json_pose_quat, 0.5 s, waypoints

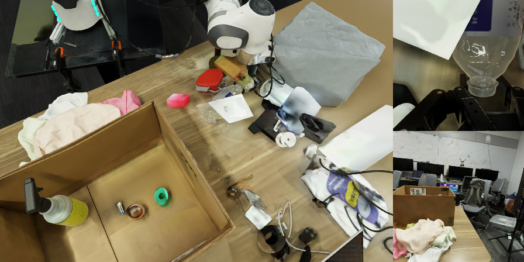R 390 579 27, 0 -1 -100, -84 -55 0, 37. Camera 931 320 797, -45 8 -89, 17 99 0
{"arm": {"position": [0.390, 0.579, 0.027], "rotation": [0.003, 0.880, -0.475, 0.002], "gripper": 0.037}}

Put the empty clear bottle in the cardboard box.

{"arm": {"position": [0.367, 0.563, 0.087], "rotation": [0.005, 0.880, -0.475, -0.001], "gripper": 0.000}}
